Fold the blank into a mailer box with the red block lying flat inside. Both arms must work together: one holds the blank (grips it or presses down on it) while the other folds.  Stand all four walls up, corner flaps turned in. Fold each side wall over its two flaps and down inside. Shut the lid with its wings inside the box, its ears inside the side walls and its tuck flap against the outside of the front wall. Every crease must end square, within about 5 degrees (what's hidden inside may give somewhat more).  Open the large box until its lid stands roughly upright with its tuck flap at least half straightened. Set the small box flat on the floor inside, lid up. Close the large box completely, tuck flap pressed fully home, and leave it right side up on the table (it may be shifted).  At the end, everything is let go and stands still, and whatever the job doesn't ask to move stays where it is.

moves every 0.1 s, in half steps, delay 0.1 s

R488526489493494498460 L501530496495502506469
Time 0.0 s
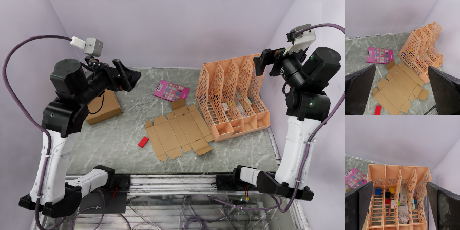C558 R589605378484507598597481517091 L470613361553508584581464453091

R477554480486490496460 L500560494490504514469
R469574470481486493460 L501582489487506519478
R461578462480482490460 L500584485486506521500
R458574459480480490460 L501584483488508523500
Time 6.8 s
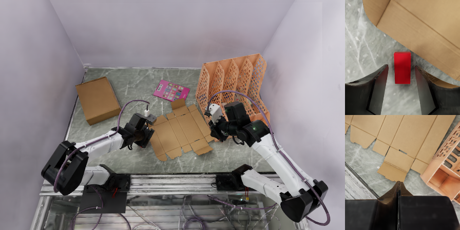C558 R553692342452578541564499577000 L473727350531583546583500444048

L502508499
L503508501
L501508502
L501508502
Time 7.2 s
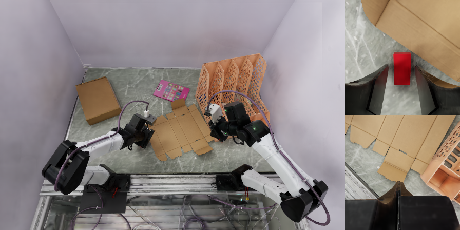C558 R553692342452578541564499577000 L473729350531583546583499445048

L500506500
L502506499
L502506499
L502506499
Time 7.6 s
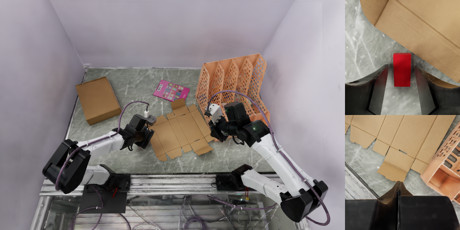C558 R553692342452578541564499577000 L473729350531583546583499445048

L500508500
L501506502
L500508500
L502506499
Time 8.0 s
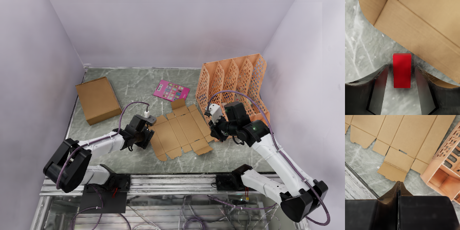C558 R553692342452578541564499577000 L473731350531583546583499445048

L502506499
L500506500
L499506498
L499506496
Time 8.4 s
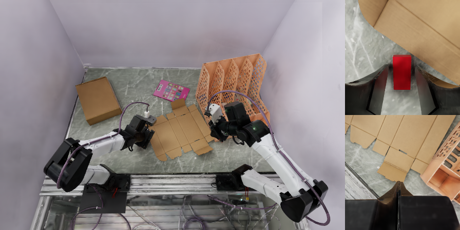C558 R553692342452578541564499577000 L474731350532582547583499445048

L499506496
L497506497
L496506495
L500500500500500500500
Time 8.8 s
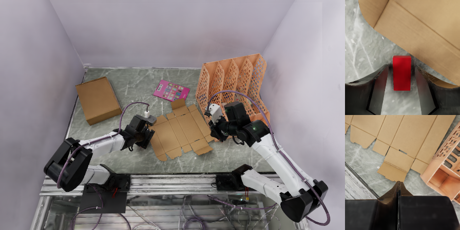C558 R553692342452578541564499577000 L474731350532582547583499445048

hold
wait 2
L500498500500500500460
L500498500500500500460
L500498500500500500465
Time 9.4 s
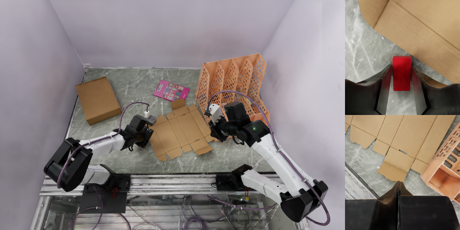C558 R553692342452578541564499577000 L474731350532582547583499445032

L500498500500500500472
L500498500500500500473
L500498500500500500473
L505476503
L511454507
L518432509
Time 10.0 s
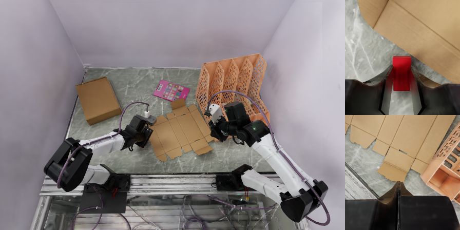C558 R553692342452578541564499577000 L474731350532582547583499445028

L522412518
L548422527505508496490
L568444529504516499490
L583468530500524500490
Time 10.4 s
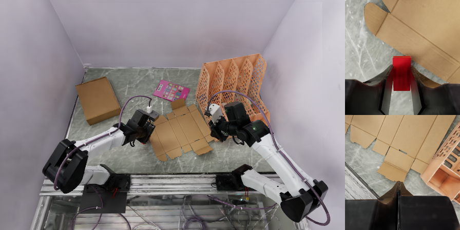C558 R553692342452578541564499577000 L478722352533582546582499443028

L590480532499528503490
L591478536502530499490
L598470538505534496490
L602466537505536496490
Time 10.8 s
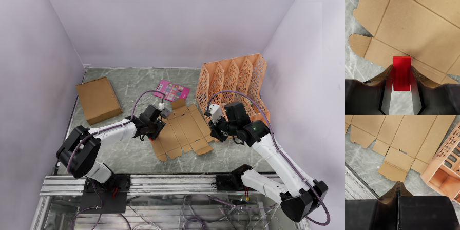C558 R553692342452578541564499577000 L490721356536584540576499435028

L604466536505536496490
L601468535503538497490
L601472533503538497490
L600472531501538497490
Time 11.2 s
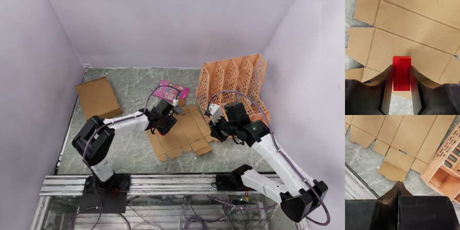C558 R553692342452578541564499577000 L505719362542584535565499424028

L599474527501538497490
L598474526501540497490
L596474524501540496490
L591474522501538497490
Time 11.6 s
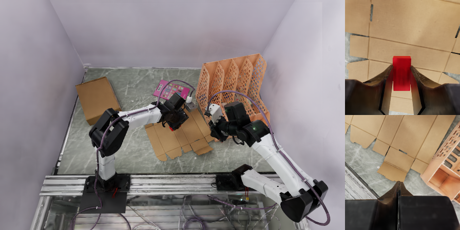C558 R553692342452578541564499577000 L519718368547584528553499415028

L569478514499530498490
L555490508499522498490
L544500505499516498490
L540506508499512498490
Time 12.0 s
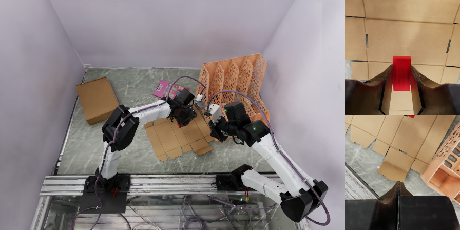C558 R553692342452578541564499577000 L528718371549584523543499410028

L533500506501510496490
L533494506503508495490
L532488507502508493490
L537486509504508492490
